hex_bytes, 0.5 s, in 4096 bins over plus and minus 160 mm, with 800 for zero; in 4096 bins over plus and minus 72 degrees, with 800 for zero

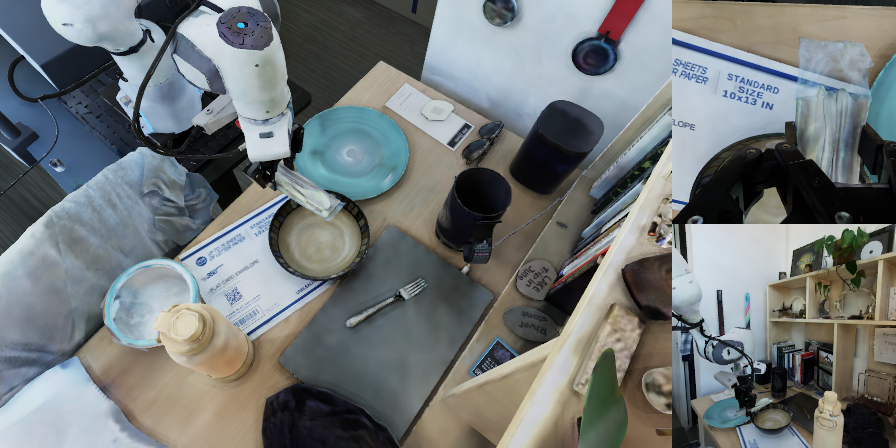R -113 712 467, 1 100 1, 61 -1 79, 48. Camera 826, 0 89 45, 100 1 0

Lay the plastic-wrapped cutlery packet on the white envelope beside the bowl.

8592E58927F67FF97CE71
